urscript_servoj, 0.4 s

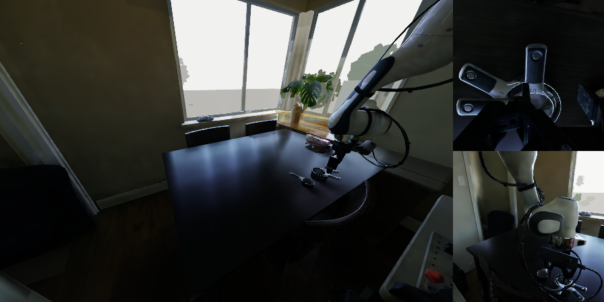R joints -23 30 -7 -132 15 161 -50, 439 -260 96, 0 3 -100, -13 99 2, 56. Camera 186 503 504, 79 -41 -46, -47 -89 0
servoj([-0.3934, 0.5175, -0.1140, -2.3035, 0.2558, 2.8058, -0.8658])
rq_move(92)

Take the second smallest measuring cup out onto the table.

servoj([-0.4006, 0.5215, -0.1366, -2.3049, 0.2276, 2.8203, -0.8891])
rq_move(93)
